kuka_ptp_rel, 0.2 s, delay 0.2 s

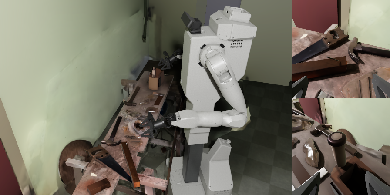R joints 51 -8 -53 120 -21 -11 59, 209 -515 201, 86 30 -42, 33 -94 1, 64. L joints -30 4 3 -125 5 26 1, 452 247 158, 93 -2 -36, -2 -100 0, 89. Camera 575 1577 1328, -9 -82 -56, -99 11 0

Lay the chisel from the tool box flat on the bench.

R: PTP_REL {A1 -0.71, A2 -0.21, A3 0.93, A4 -0.34, A5 0.44, A6 0.67, A7 -0.56}
R: GRIP(65.2)
